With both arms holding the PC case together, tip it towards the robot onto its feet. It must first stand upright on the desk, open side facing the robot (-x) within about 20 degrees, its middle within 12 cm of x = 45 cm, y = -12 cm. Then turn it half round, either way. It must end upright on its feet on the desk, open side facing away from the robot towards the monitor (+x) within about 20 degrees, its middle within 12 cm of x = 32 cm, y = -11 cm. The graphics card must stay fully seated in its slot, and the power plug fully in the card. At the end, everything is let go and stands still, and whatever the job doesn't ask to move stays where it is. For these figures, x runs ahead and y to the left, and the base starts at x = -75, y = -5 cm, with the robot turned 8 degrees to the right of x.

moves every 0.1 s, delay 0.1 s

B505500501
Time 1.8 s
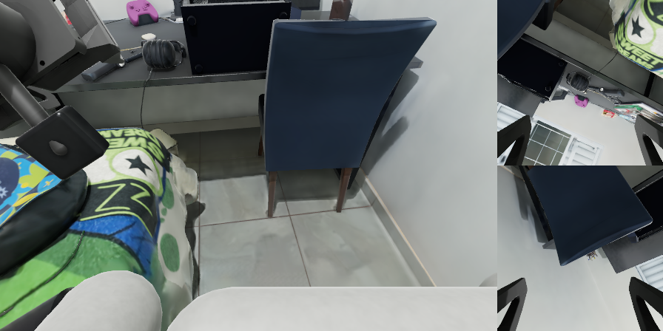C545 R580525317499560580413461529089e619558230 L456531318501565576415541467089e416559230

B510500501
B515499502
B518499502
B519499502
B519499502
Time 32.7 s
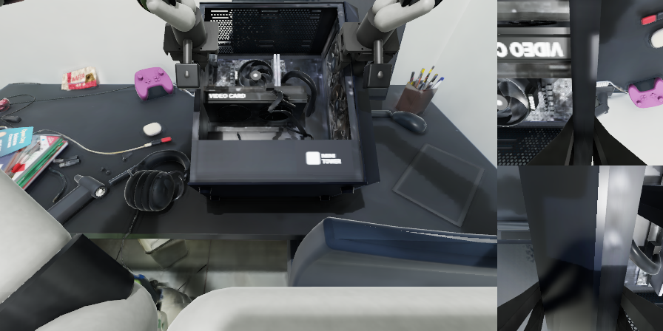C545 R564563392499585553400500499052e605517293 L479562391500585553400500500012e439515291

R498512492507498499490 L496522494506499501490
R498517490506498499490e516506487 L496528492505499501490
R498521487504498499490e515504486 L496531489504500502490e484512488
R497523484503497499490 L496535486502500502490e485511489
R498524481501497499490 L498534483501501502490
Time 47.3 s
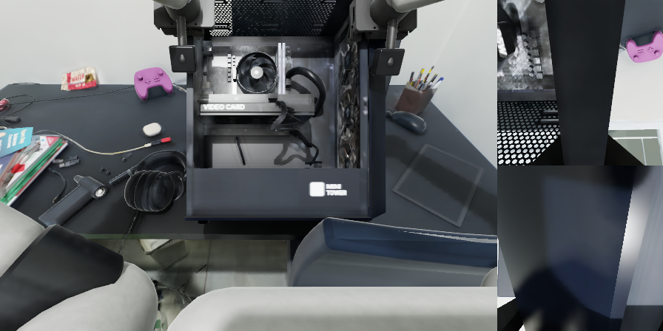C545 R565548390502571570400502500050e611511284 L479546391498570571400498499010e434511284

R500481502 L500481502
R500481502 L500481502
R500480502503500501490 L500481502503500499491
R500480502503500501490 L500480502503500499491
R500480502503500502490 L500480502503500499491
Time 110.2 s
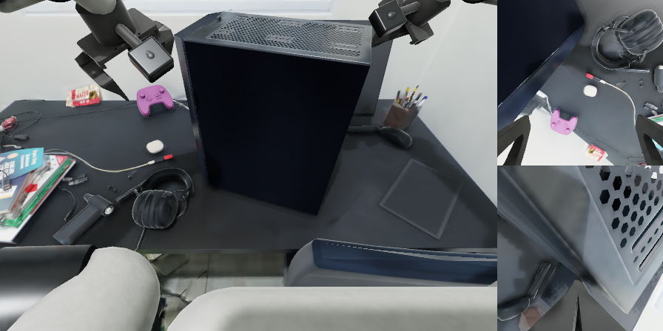C546 R567552389461580546455440566000e609521279 L452555354507595531431527433090e410532260

R526488487500500500540 L476489485
R521486487500500500540 L481489486
R515485489501500500540 L486490487
R510489490500500499540 L489491490
R508492492500499499540 L492493492
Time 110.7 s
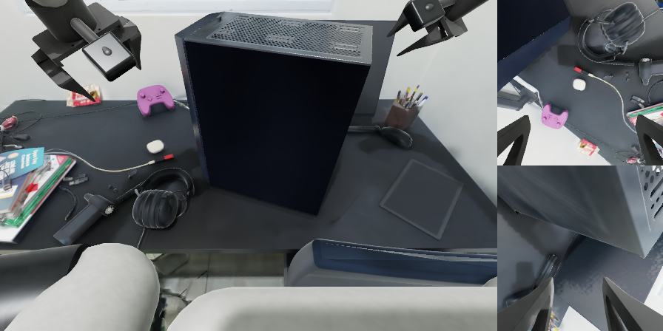C546 R577550383460580546456440567055e613524274 L442551348506595531431527433090e408537255

R506492493500499499535 L495493493
R505491494500500499518 L496494493
R505492495500500499506 L496494493
R504493495 L495495494
R504493495 L495494494
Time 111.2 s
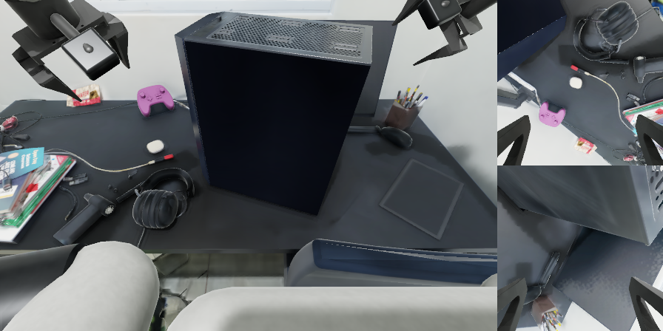C546 R580548381460580546456440567089e615524272 L440549345506595531431527433090e408539254

R504493495 L496495494
R501492496 L498496495
R500493498 L501498497
R499496499 L501500498
R498497499 L501501498
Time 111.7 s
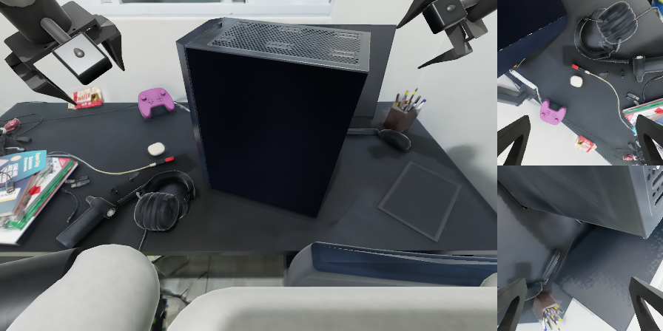C545 R582551380461580546456440567089e616528271 L439553345508594532432529433090e408544253

R498498499 L501500498
R498498499
R499497500
R500497500
hold
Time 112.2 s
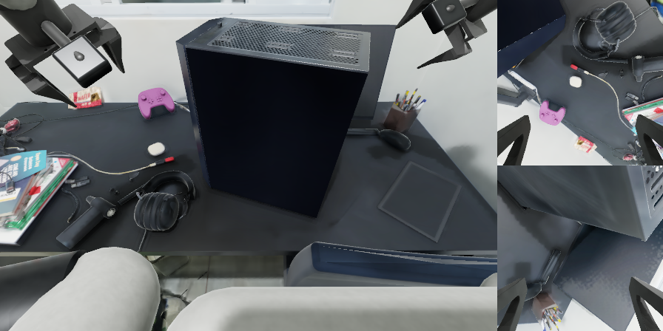C545 R582551380461580546455440566089e616528271 L439553345507594532431528433090e408544253

hold
hold
R502498494 L502502508500499496500
R503498487 L504504516501498493500
R507499478 L507507527501496488500
R510497473 L508510533500495486500
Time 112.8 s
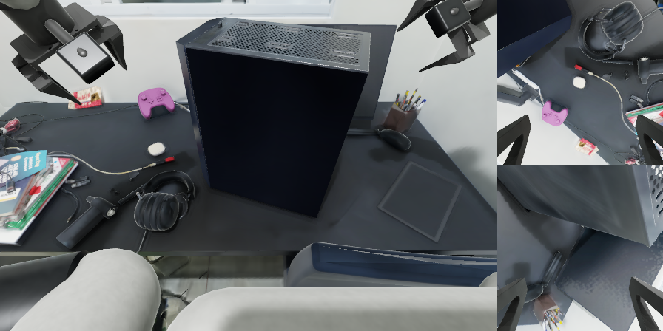C545 R582552375461580545454441566089e618531267 L440554350514593533435534432090e408542255

R509494476 L507509529500496488500
R509495474 L509508529501497489500
R510495469 L510507533501496488500
R509495470 L508508530500496489500
R511496473 L510509530500497491500
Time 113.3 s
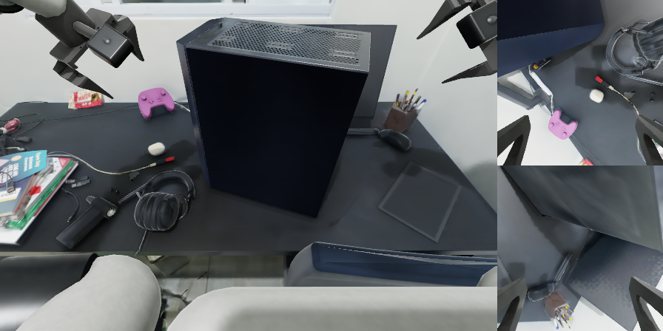C545 R586550361460580545454440566089e622541256 L443559365530589535447546429090e410535263

R510497471 L511509533501497491500
R508498475 L510509529500498492500
R507499481 L512509528500499493500
R505500484 L514509532501498492500
R503500486 L513509527500498494500
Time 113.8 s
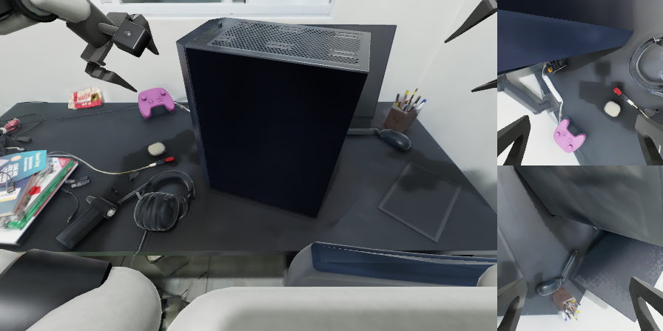C545 R589547350462580546454440565089e623549248 L448562380541583538458554427090e415529273

R503501493 L513508517500499496500
R501502498 L514504512501499497500
L514501506
L514500501
L514498497e500492498
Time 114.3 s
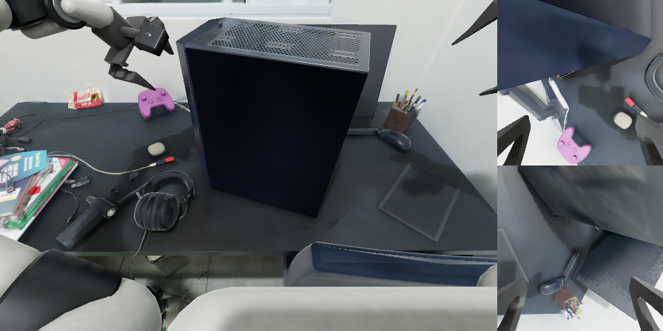C545 R590548348461580546454440565089e623551247 L454565385544582537460555426090e419527279

L513498495e499492496
L509496495
L508496494
L508498491501498499500
L510498489500498499500
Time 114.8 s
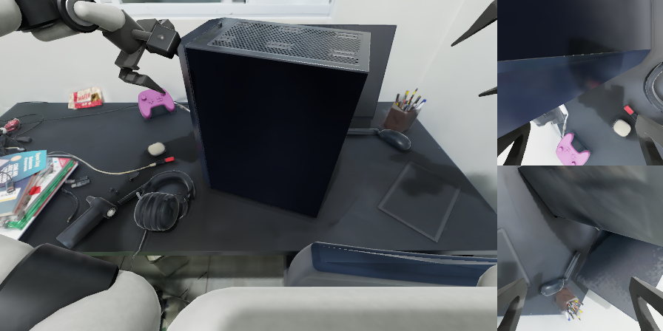C545 R589548348461580546455440566089e623551247 L458566382543582538463555425090e417526276

L512497487500499499500
L513497486501500500500
L515498484501500500500
L517498483
L517498482500501500500
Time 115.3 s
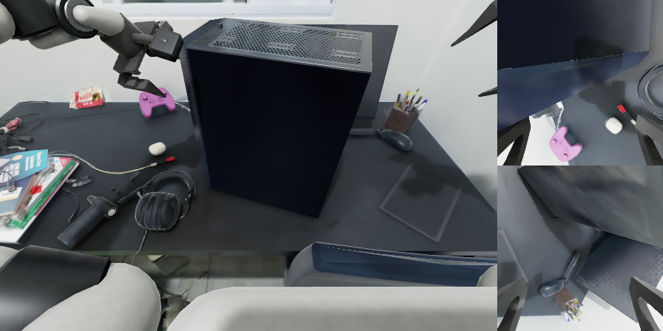C545 R589548348461580546455440566089e623551247 L459565378541581542468556423090e414529271

L518499481
L519498480500502500500
L519498479500501500500
L519498479500501500500
L519499479500502500500
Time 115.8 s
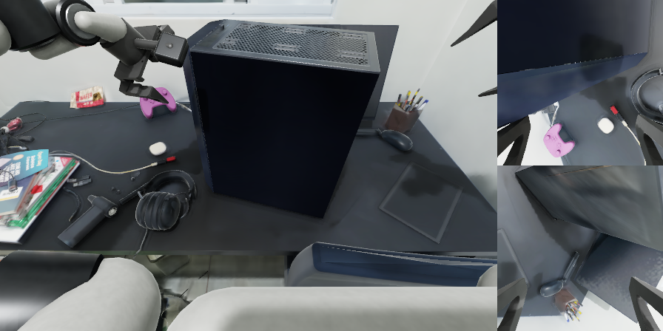C545 R589548348461580546455440566089e623551247 L462565371539581544473556422090e411533264

L519499479500501501500
L518499479
L518499479500502500500
L518499479500501500500
L518499479500500500500
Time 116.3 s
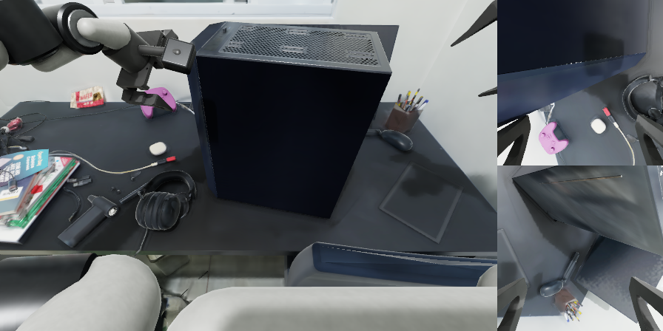C545 R589548348461580546455440566089e623551247 L465565364537581546477556421090e409538260

L518499480500501500500
L518499480499501500500
L515499481499500500500
L512500483500499500500
L510500485500498500500
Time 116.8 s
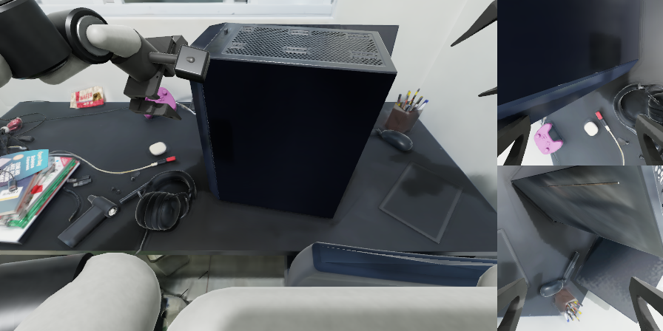C545 R589548348461580546455440566089e623551247 L471565356536581546477556420090e408541256

L508500487
L506498489500497500500
L504498491500497500500
L504499492
L496499497
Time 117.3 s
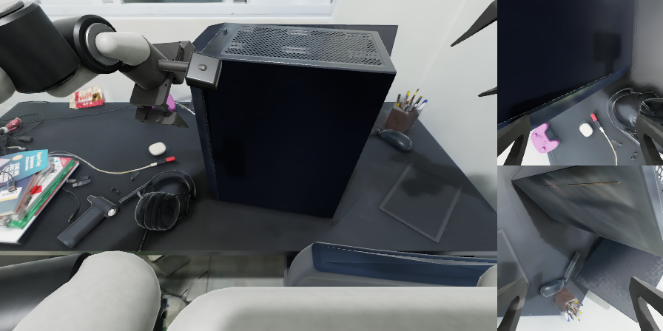C545 R589548348461580546455440566089e623551247 L474565351534581547479555419090e408544254

L491498499
L484497501
L479497503
L475493493
L473489483
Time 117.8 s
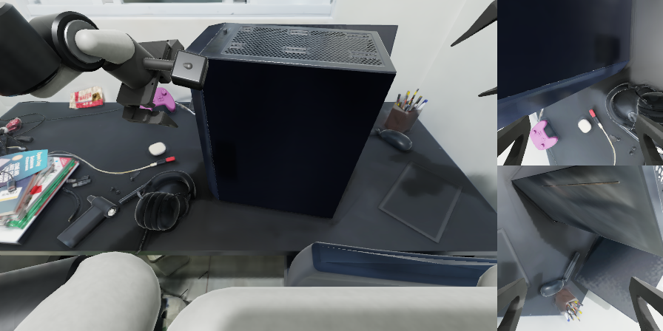C545 R589548348461580546455440566089e623551247 L467564350534582546479554419090e408548250

L475486480
L480489481e504515477
L485491484e504509481
L489499487
L493502489
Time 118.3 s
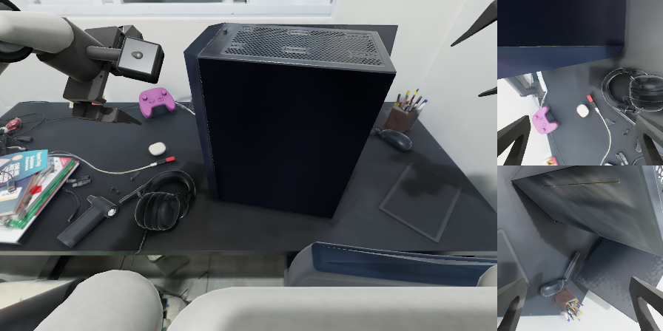C545 R589548348461580546455440566089e623551247 L457558342533582547479555419090e409557241

L494496491
L495496492
L496497493
L496497493
L497496493
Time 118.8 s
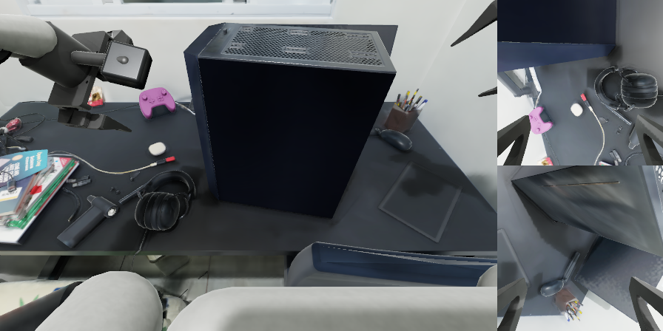C545 R589548348461580546455440566089e623551247 L454557338533582547480555419090e410559239

L497496494
L497497495
L499498497
hold
hold
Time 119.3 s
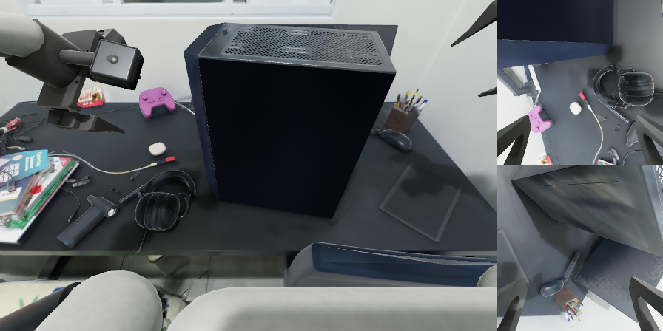C545 R589548348461580546455440566089e623551246 L453556336533582547480555419090e410561237

hold
B495500500
B490500500
B485500500
B482500500
B481500500
B481499500
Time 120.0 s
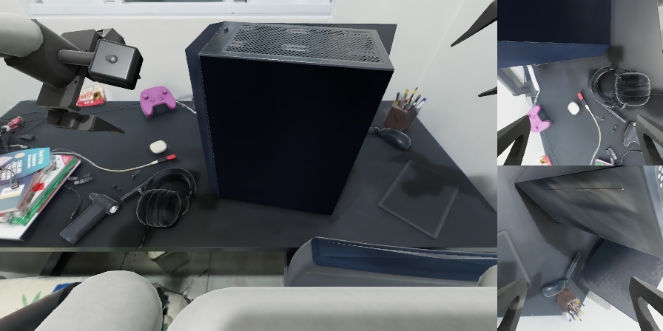C546 R590545345461580546454440565089e624548245 L454553332533581548481555419090e412558233

B481499500
B481499500
B480499500
B480499500
B480499500
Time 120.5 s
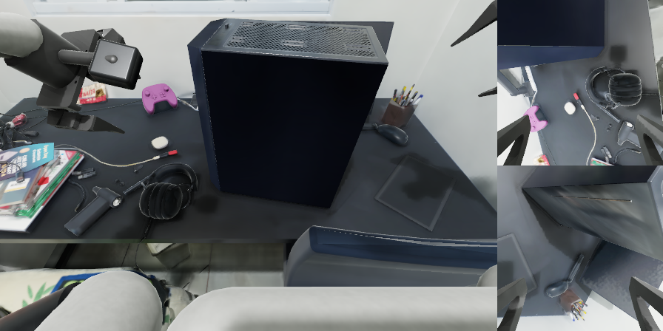C546 R588546347461580546454440565089e623549246 L452554333533581548481555419090e410559234

B480499500
B481499500
B481499500
B481499500
B481499500
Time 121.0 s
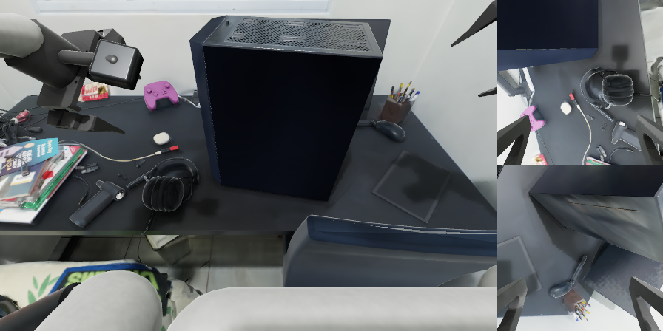C545 R586548349460580545453440565089e622551249 L450556333532581548482555419090e410561233

B486499500
B490499500
B495499500
hold
hold
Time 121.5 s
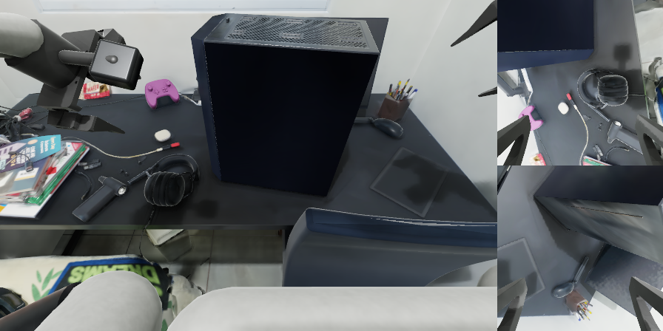C545 R589545349461580546455440566089e623548248 L453553337534581547480555419090e410558238

hold
hold
hold
hold
hold
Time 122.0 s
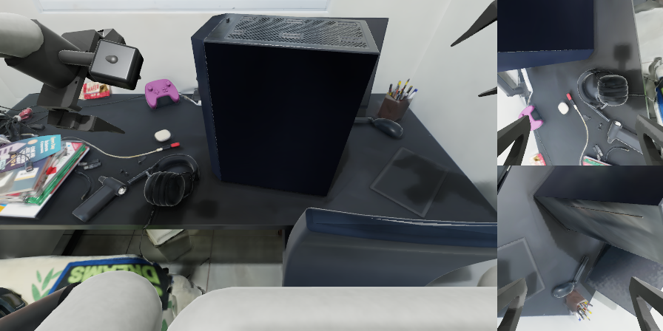C545 R589545349461580546455440566089e623548248 L453553337534581547480555419090e410558238

hold
hold
hold
hold
hold
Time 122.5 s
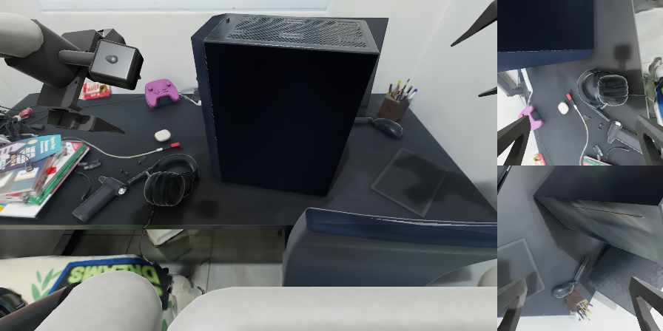C545 R589545349461580546455440566089e623548248 L453553337534581547480555419090e410558238

hold
hold
hold
hold
hold
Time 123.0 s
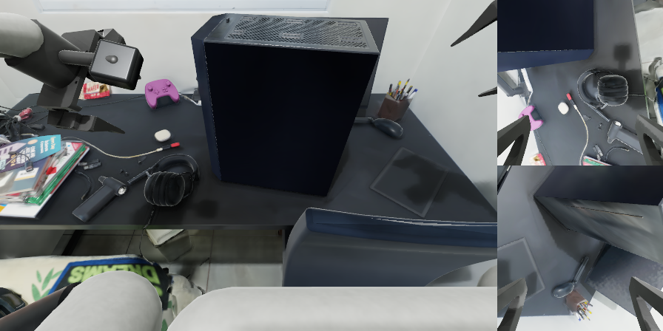C545 R589545349461580546455440566089e623548248 L453553337534581547480555419090e410558238

done
